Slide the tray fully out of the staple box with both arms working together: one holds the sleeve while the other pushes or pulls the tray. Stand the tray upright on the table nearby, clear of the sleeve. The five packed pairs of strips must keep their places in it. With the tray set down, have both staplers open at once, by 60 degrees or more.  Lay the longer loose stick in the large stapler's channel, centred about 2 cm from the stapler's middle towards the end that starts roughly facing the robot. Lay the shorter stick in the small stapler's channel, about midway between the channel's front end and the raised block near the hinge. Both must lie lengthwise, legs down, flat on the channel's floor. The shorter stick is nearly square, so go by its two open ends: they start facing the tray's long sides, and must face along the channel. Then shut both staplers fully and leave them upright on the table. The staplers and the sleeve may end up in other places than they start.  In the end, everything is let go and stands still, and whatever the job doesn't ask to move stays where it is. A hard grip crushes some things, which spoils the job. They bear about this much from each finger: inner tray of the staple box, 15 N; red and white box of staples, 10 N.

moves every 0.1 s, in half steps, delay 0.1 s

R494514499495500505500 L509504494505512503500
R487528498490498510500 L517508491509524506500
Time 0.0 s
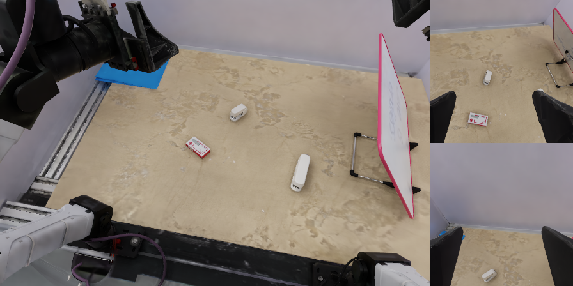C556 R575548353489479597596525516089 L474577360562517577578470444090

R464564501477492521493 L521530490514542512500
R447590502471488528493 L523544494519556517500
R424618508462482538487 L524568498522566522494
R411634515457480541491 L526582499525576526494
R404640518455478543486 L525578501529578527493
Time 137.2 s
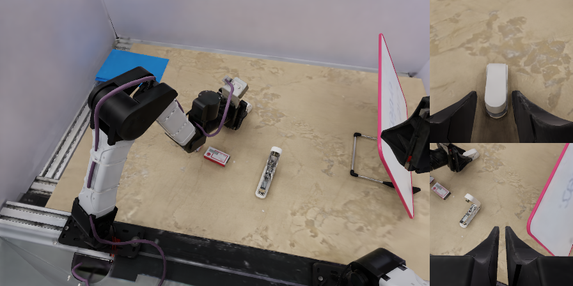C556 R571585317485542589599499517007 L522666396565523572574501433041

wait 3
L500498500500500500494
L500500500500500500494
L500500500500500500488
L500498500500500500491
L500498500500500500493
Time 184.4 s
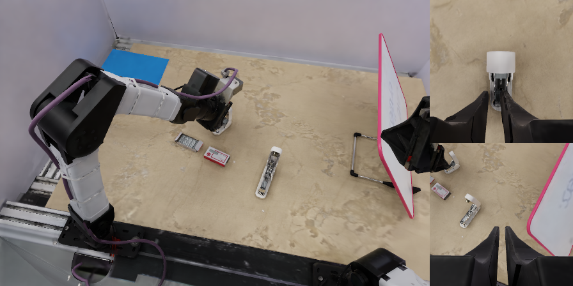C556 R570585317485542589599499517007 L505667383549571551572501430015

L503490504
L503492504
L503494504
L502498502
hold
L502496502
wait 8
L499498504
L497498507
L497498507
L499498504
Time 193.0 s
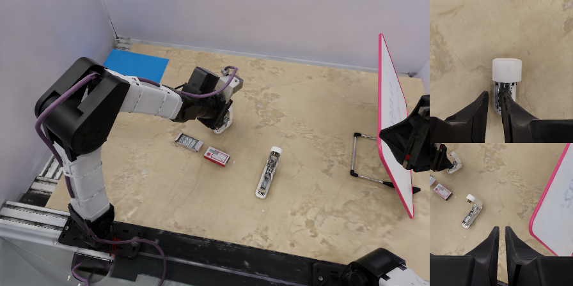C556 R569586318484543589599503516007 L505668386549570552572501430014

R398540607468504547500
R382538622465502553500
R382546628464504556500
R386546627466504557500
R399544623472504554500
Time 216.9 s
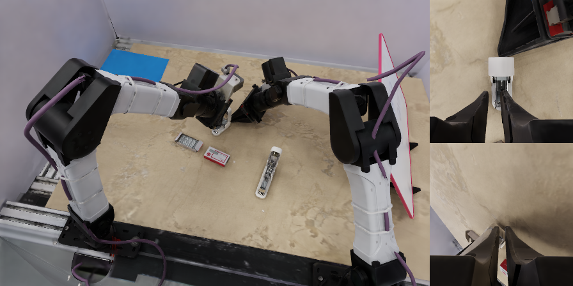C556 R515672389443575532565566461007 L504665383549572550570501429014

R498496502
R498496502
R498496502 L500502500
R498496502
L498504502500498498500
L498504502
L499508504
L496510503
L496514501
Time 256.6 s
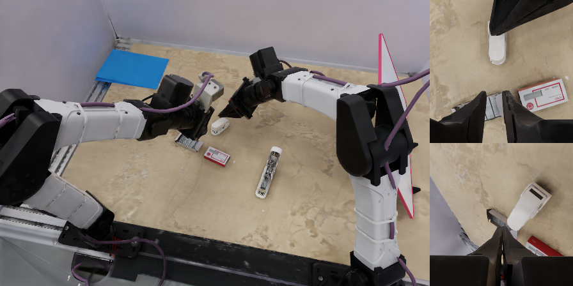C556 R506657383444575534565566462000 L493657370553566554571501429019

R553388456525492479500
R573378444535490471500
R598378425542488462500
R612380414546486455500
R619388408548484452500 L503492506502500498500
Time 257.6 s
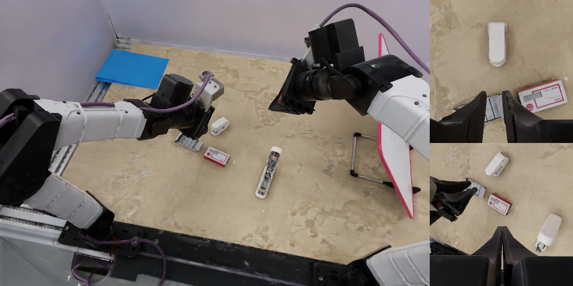C556 R537617356468571563589545495000 L494656371553565554571501429019

R616424393537486448500 L534480465496464501500
R613432387535486449500 L551480437494454503500
R610424382535488451500 L571478409493448505505
R608412380538490454500 L577476400493444507505
R597426388537490457500 L576480396492442510507
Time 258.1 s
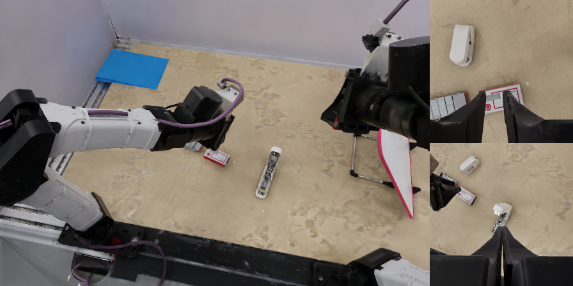C556 R557598335480558579597521509000 L508652358548566558578499437022

R588438396533490461500 L570486397492442514500
R563446425527492471500 L565486404494446513505
R546452451521496480500 L562482409498452513500
R522466478512496488500 L542494433500464512500
R513476492509498492500 L528502452502476512500
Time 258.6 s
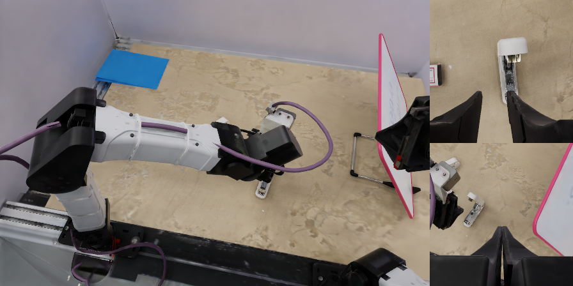C556 R570588318485545588599503515000 L532649335536571561588497452029

R507480495507498497500 L495508483505482513500
R503478495508498499500 L478502504508484511500
R504478497508498499500 L474494513510486508500
R504478497508498499500 L477488517509488506500
R504478497508498499500 L479488516509490506500
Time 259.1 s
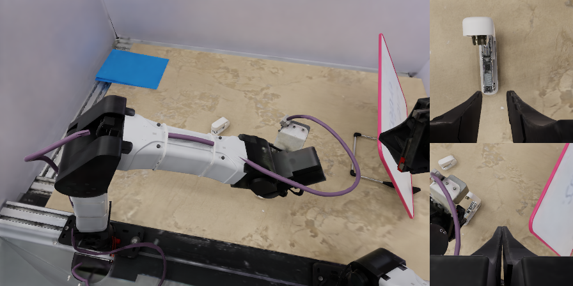C556 R570588317486545588599500516000 L536651329531573561590499457029

R502482498506498501500 L479488516509492506500
R500490500 L482488514509492506500
L488490510507494505500
L493492507
R496500503 L496496503
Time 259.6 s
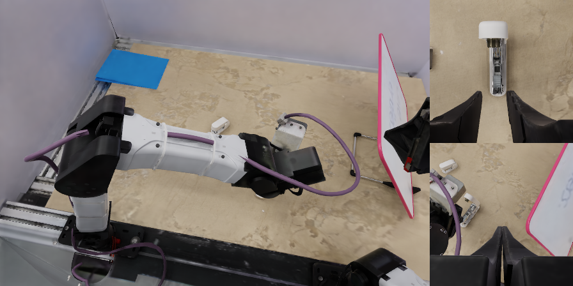C556 R571585317485542589599499517000 L534649331526571565592503460029

R496500503
R496500503
L504502497
L504502497
L504502497
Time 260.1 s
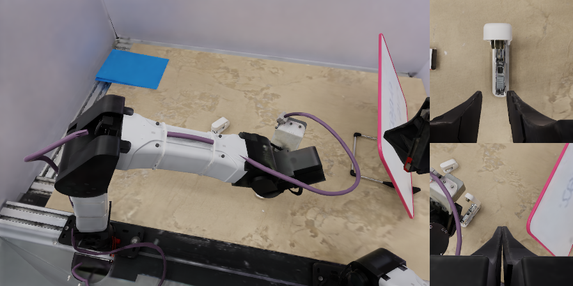C556 R571585316484543589598500517000 L533649331525571566592504461029

L504502497
L504502497
hold
hold
L504502497
hold
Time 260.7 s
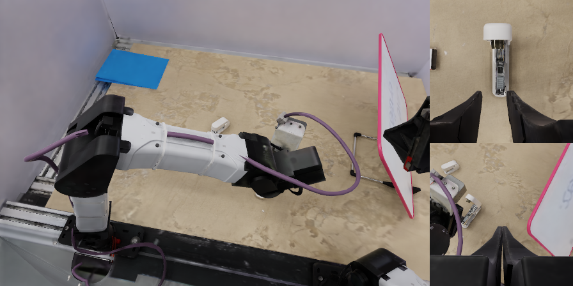C556 R570585317484542589598500518000 L533649331525571566592504461029

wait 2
L506498497490504502500
L509494496483506505500
L509502504466508515516
L501516514454508525516
L489530530443508535527
L480538534438508540517
L478534524440508540512
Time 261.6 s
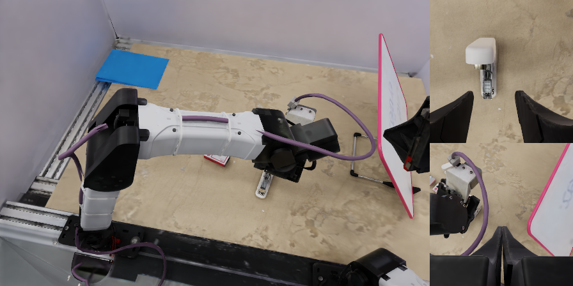C556 R570585317484542589598500518000 L539648335523583551592499460054

L474526515444508537500
L472518505449508532500
L470516504451508530500
L474516505458506524500
L479520510465506521500
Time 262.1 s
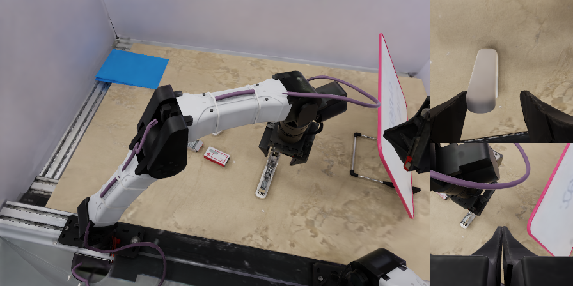C556 R570585317484542589598500518000 L543651344512595528592500461061

L486526511474506515500
L492526510483506509500
L482532501486504511500
L473534495488504512500
L474524493490502510500
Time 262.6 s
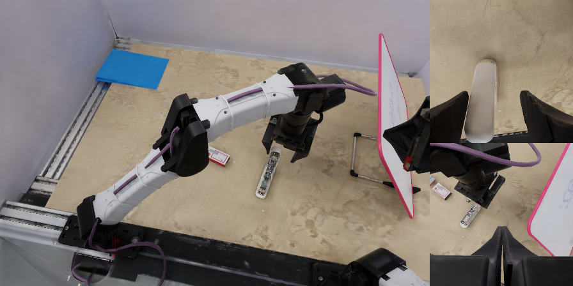C556 R570585317484542589598500518000 L545656347509598519592500460061

L475520495490502510500
L481508497491502506500
L486502499493502503500
L486502499493502503500
L486502499493502503500
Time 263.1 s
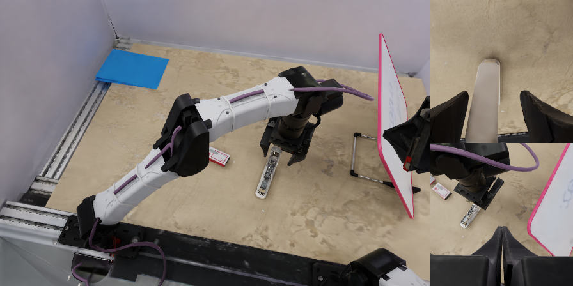C556 R570585317484542589598500518000 L543659347506598517592502460061

L486502499494502503500
L487502498495502505500
L489502496
L493500495
hold
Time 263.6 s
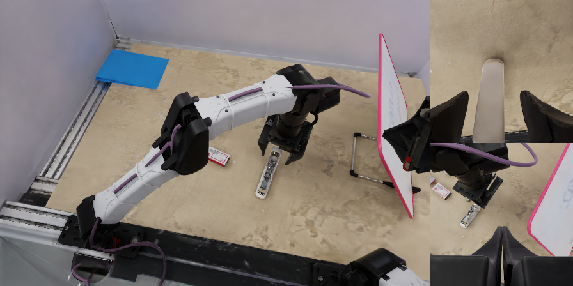C556 R570585317484542589598500518000 L542659347505599515591502459061

hold
hold
hold
hold
hold
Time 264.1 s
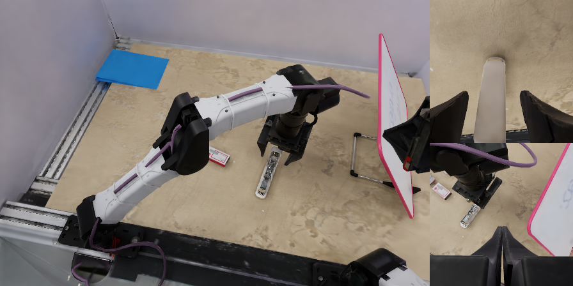C556 R570585317484542589598500518000 L541659347504599514591502459061

hold
hold
L502498500502500498494
L502500500502500498494
L500500498500500500488
L500498500500500500492
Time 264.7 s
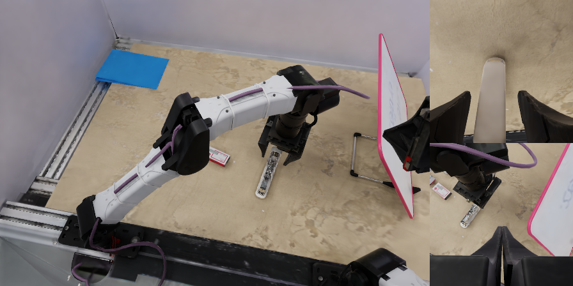C556 R570585317484542589598500518000 L541660347503599514591503459054

L502494502502500498495
L502492502
L502494500
L502494502
L502494502502500498494
L500494502500500498494
L500494500500500498488
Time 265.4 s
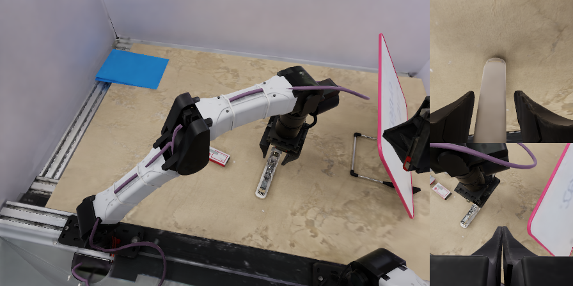C556 R570585317484542589598500518000 L541660347503599514591503459045

L500494500500500498492
L500494498500500498494
L502492500
L502490500
L502486502
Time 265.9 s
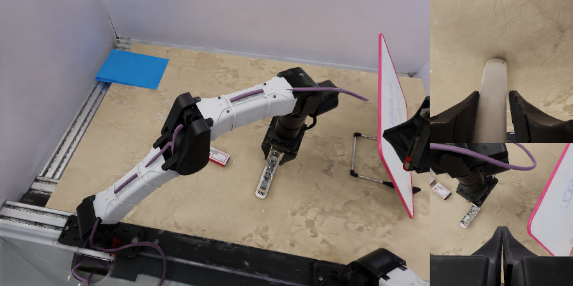C556 R570585317484542589598500518000 L541661347503599514591503459035

L505470503503500493494
L505456503506500491494
L512450508510498486488
L519446513511498484491
L524462518519496480492
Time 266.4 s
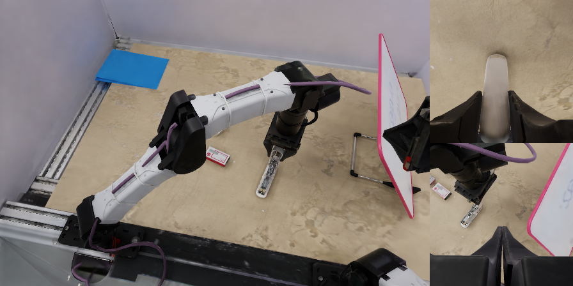C556 R570585317484542589598500518000 L542655347508598516591499459029

L529478523527494479494
L526488521542492474494
L530482519555490467504
L530482511564488463500
L534476510570486460500
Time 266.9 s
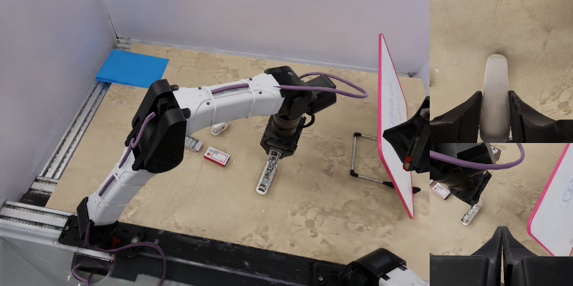C556 R570585317484542589598500517000 L540653347516594530591498459029

L532482510571486458500
L529486511571484458500
L525488512570484460500
L525486512568482461500
L523484512564484462500
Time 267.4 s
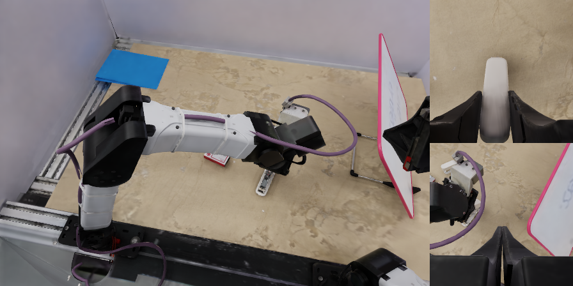C556 R570585317484542589598500517000 L539654341529574560590499457029

L518484511560484462500
L514500510555488469500
L512516508553488478500
L512512508549490479500
L510506508545490479500
